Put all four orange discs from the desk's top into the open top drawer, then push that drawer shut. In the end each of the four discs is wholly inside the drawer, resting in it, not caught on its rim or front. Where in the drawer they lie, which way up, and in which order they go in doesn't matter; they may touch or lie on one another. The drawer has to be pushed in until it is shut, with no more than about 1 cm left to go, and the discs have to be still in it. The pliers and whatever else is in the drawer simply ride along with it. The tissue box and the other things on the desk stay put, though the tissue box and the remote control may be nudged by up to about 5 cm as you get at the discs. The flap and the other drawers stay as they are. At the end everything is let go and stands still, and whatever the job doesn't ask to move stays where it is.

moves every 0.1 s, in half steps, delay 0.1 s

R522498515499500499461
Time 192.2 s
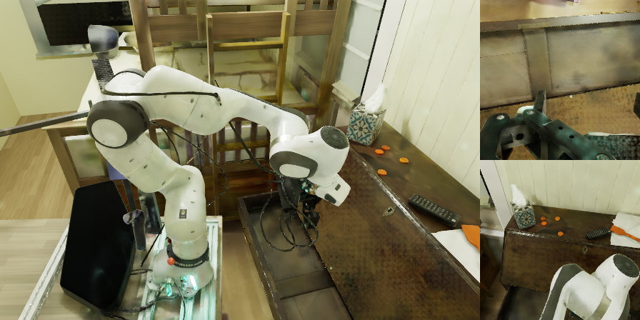C536 R549681423492597523486476596088e440579409

R544496531499498499461
R568494546497496497463
R584492559496498498474
R587492559496498498484
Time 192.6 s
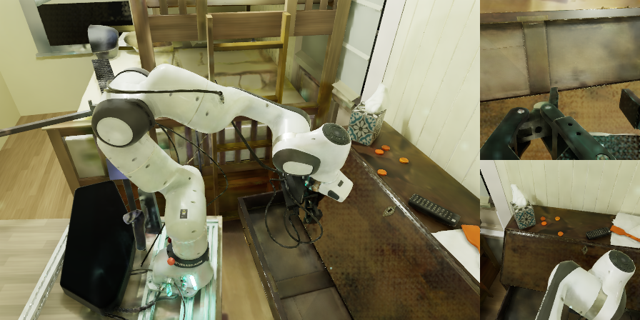C536 R555681427494597521483478596055e445578409

R591492561494498500493
R594492561
R592492558496500498500
R593492559496498498500
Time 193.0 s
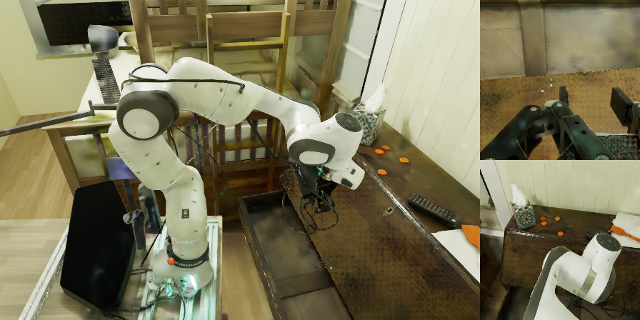C536 R566680435495598518480481596048e456576411

R594492561495498497500
R589492558
R592492558495498497500
R594492558493496495500
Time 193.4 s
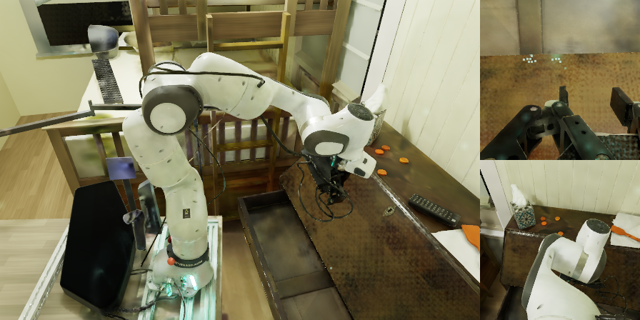C536 R575679442496599516478483596048e465575413

R592492552492496497500
R593492554490496495500
R596492554490496495500
R593492551490496495500
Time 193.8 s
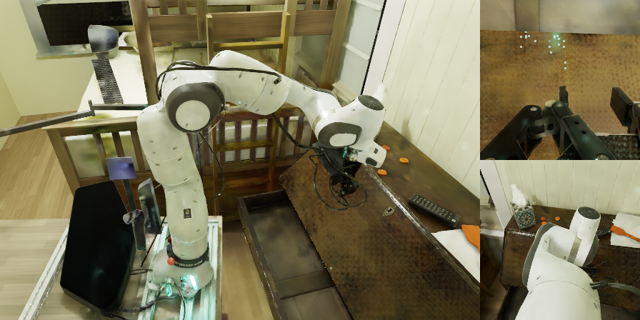C536 R586678450498599514474486596048e476576416

R595494552490496495500
R596494554490496495500
R592494552490496495500
R593494554489498497500
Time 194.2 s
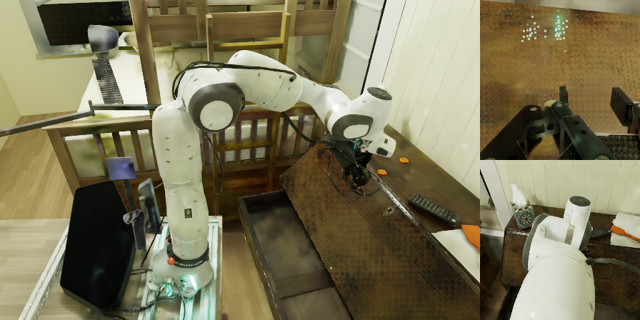C536 R598677458501599510470490595048e486578419

R595492555489498497500
R588492550490498498500
R589492552492498500500
R591492551492498500500
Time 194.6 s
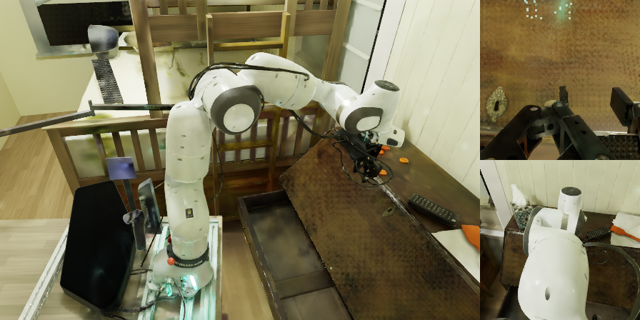C536 R609677465504600507468494594048e496582423

R586492549490498501500
R588494550490498501500
R588494553493498501500
R585494550493500501500
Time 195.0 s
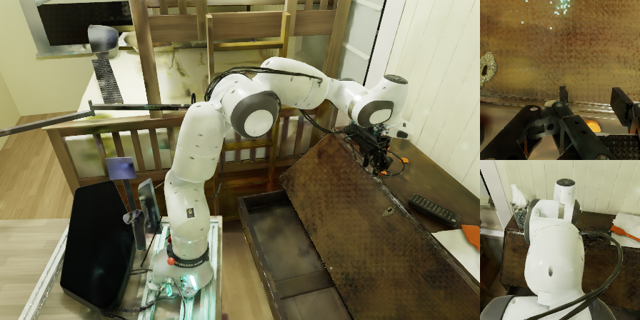C536 R621676474505600505465498594048e507588428

R566496535493502501500
R559496530494502502500
R551494527
R548492524
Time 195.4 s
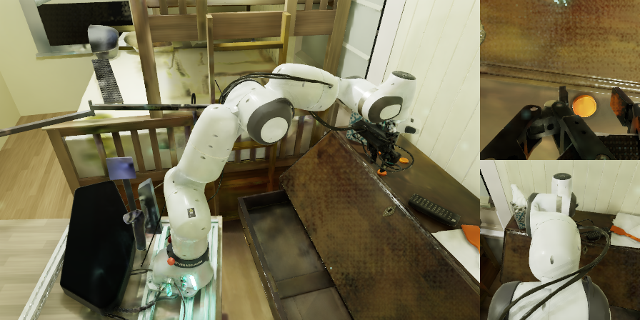C536 R628677478505600504464498593048e514594431

R543492521
R537494518
R533494516
R529494514
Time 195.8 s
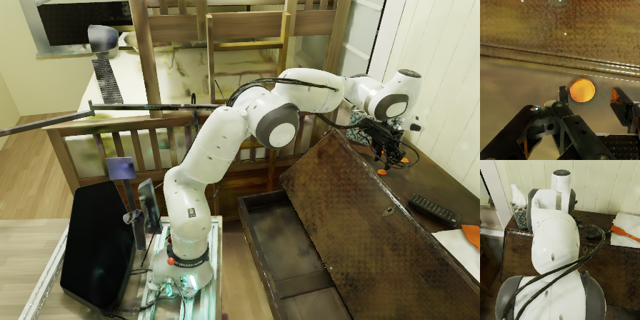C536 R634676482505600504464498593048e519599433

R528494513
R525494513
R523494511
R518494508
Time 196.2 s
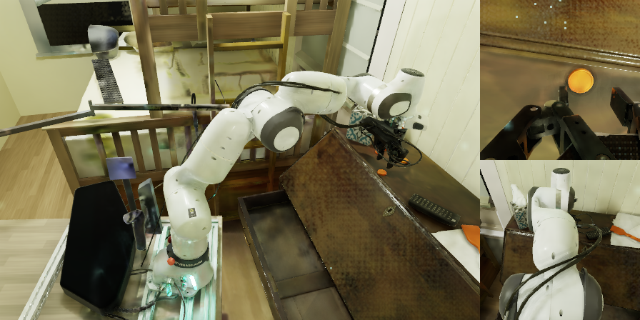C536 R636676483505600504464498593048e522601434

R514494504
R508494500
R507494499
R506494500
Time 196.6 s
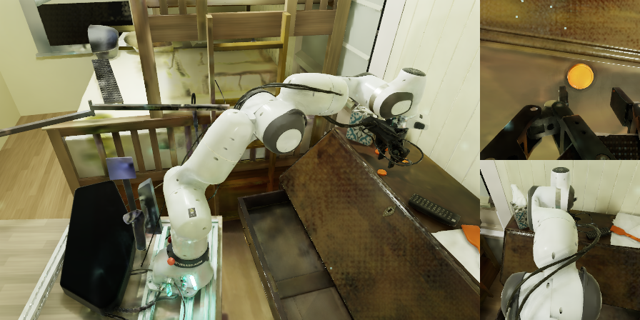C536 R637676484504600503464499593048e523604435

R505494503
R504496502
hold
hold
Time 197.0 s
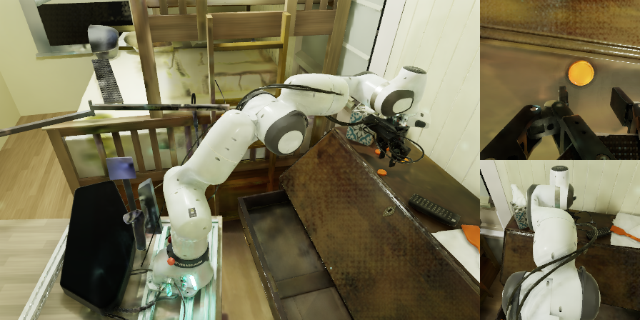C536 R638676484504600502465500594048e524605436

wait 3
R488514492
R480528486
R478528485
R482534486
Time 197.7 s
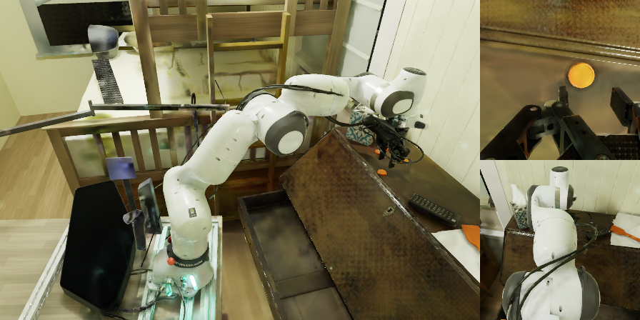C536 R637679484503600501465500594048e525605436

R485532486
R487530488
R488524489
R488518489
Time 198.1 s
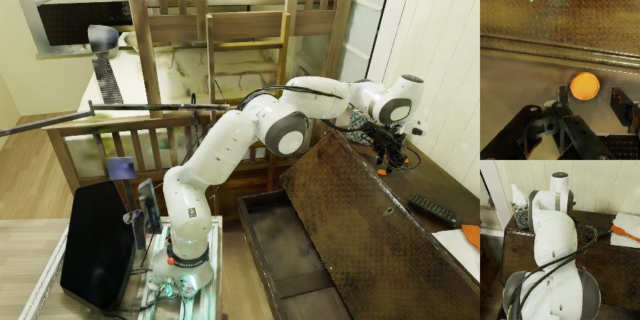C536 R637684483503600501465500594048e525605436

R489516491
R489516491502500493500
R491514490
R489512488
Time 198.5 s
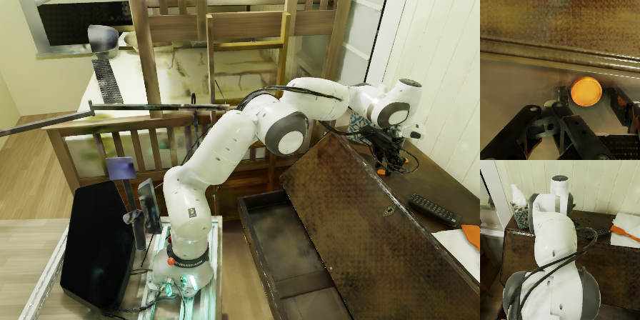C536 R637686484503600501465500594048e525605436

R488510489
R488504489
R489504488
R489504488
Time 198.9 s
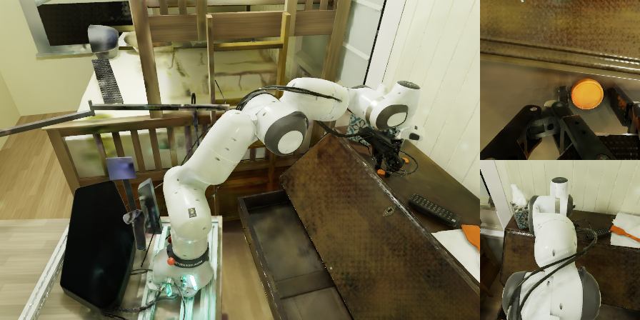C536 R637687484504600501465500594048e524604435

R489504488
R489504488
R489504488
R487504488
R484506491
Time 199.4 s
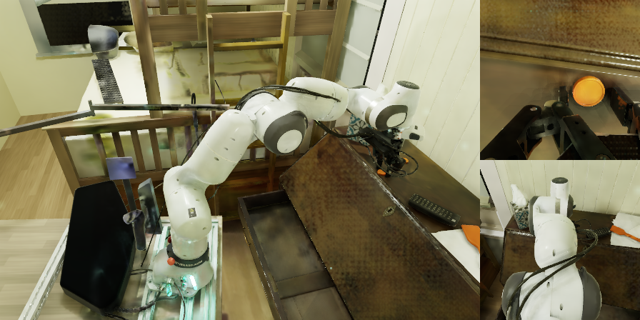C536 R637687483506600502465500594048e523603435

R483510493
R489512497
R494510500
R499506501
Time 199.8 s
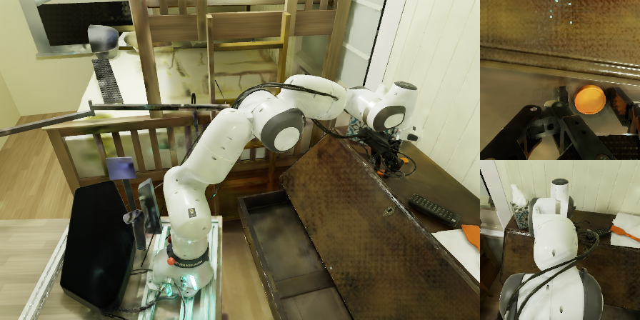C536 R635687482506600502465500594048e522601434

R501504501
R501504501
R501504501
R501504501
R501504501
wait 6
R503504503500500503460
R507504505500500503460
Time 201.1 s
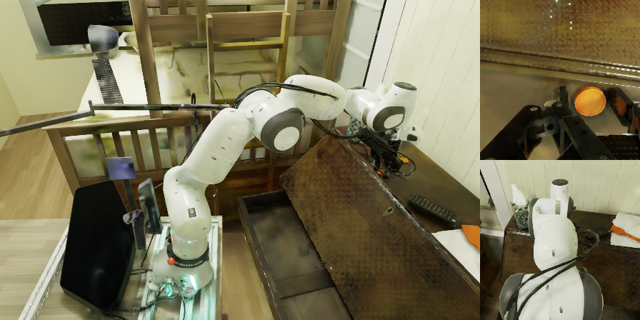C536 R635687482506600502465500594047e522601434

R504506504500500503460
R502508506500500503465
R502506506500500503471e510512505
R502506506500500503471
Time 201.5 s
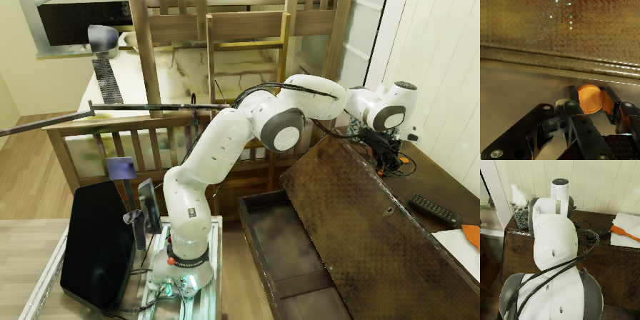C536 R636687482506600502465501594030e522601434

R502506506500500503471
R502506506
R502506506
R502506506
R500480506
R498452504
R469428493
R442408480
R418428468
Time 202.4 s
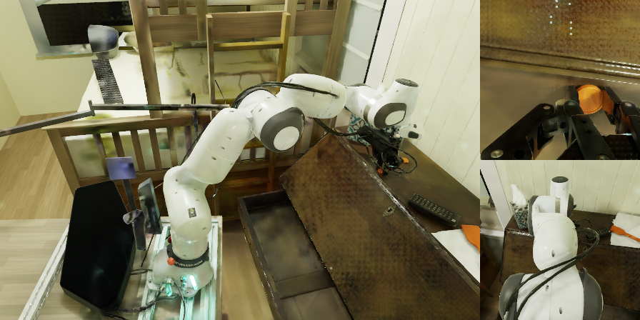C536 R634682481505600501465501594030e519599434

R396454459
R389480457
R392508457
R399526459
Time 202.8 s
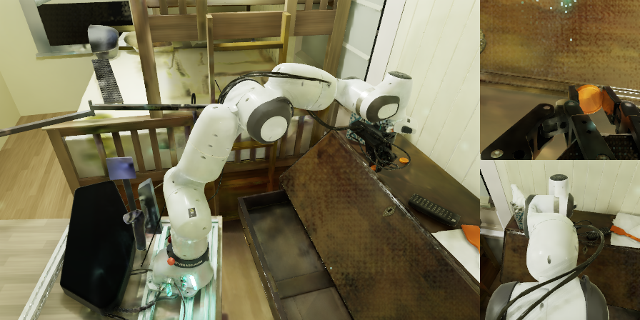C536 R624678477504600500465502594030e512592431

R404534462
R409540464
R411542464504500496490
R416542465504500496490
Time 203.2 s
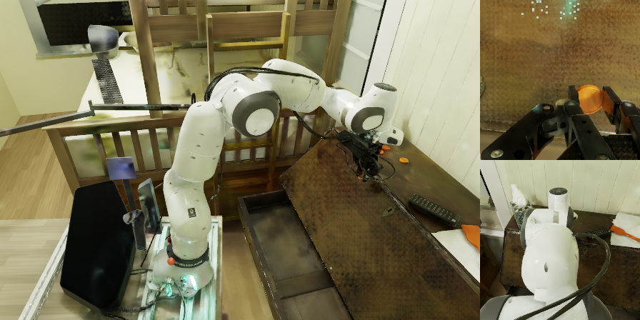C536 R613686472503600500465502594030e504586428

R417544467504500496490
R418546468506500495490
R424544472506500495490
R424544472504500496490
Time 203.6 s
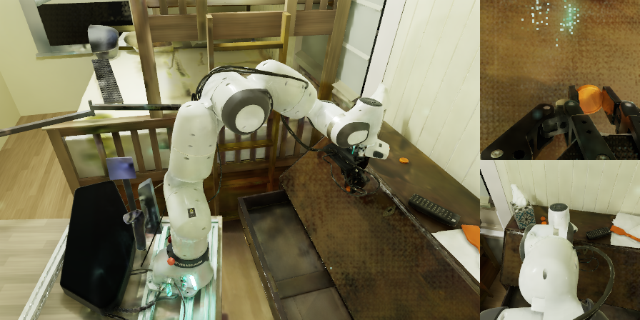C536 R601698467503600500466501594030e498583426

R425544470504500496490
R428542470503500495490
R428544470505500493490
R428546470505500493490
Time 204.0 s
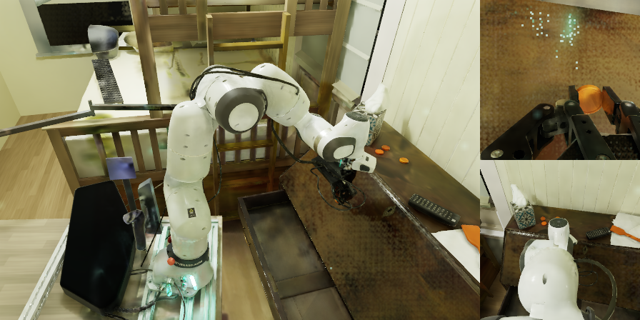C536 R592708463503600500466501594030e496582424

R431544471503500495490
R431544471503500495490
R431544471503500495490
R434542471503500495490
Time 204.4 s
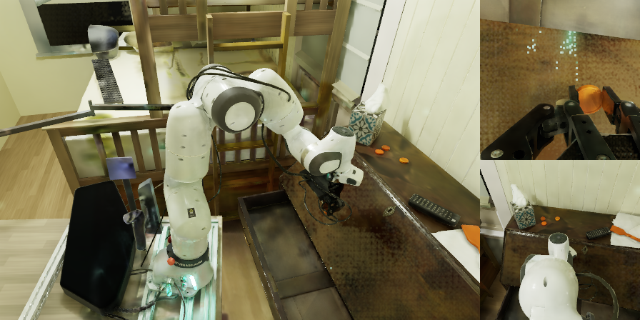C536 R583718459503600500466501594030e494581424

R434544471503500495490
R435546472503500495490
R438546472503500495490
R442552474503498495490
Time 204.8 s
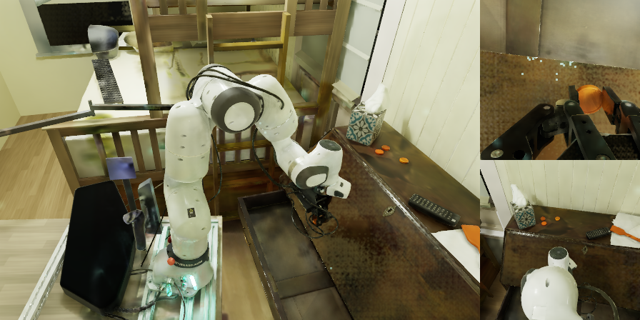C536 R573728455503600501467500594030e495581424

R448560474503498495490
R452562476
R459570478
R463576479
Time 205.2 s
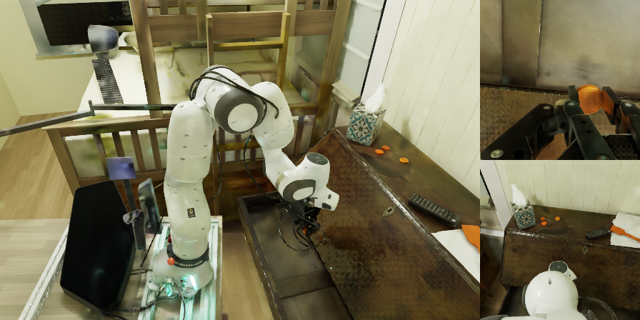C536 R566736452503600502467499594030e497582424

R468576483
R474582486
R477584489
R479584495
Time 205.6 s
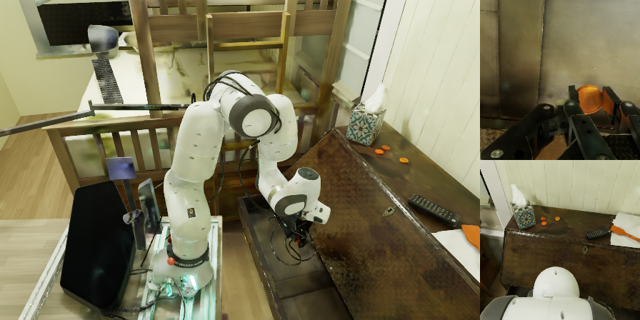C536 R560749449503600502467500594030e506587427

R485588498
R489588502
R496584504
R507562507
